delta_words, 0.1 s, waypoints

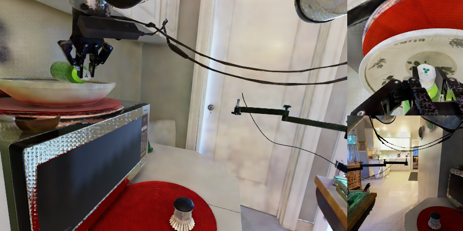R -254 9 542, -28 86 42, -65 14 -74, 29. Camera 428, 2 21 98, 100 -7 0

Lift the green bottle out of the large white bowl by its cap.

R right 29 up 42 near 1 tipnear 2 ccw 1 close 28
